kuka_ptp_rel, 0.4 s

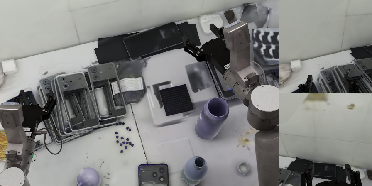R joints 4 14 8 -120 8 49 17, 541 -250 231, 93 21 -28, 21 -98 -2, 70. L joints 4 12 4 -106 -8 26 -13, 545 187 105, 91 -31 -26, -31 -95 2, 70. Camera 101 23 1061, 37 -10 -93, -26 -97 0

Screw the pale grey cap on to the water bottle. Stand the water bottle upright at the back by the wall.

R: PTP_REL {A1 -18.65, A2 5.85, A3 21.30, A4 -5.71, A5 8.77, A6 -7.94, A7 16.40}
L: PTP_REL {A1 4.86, A2 7.51, A3 4.71, A4 -5.31, A5 -2.23, A6 -3.75, A7 -13.50}
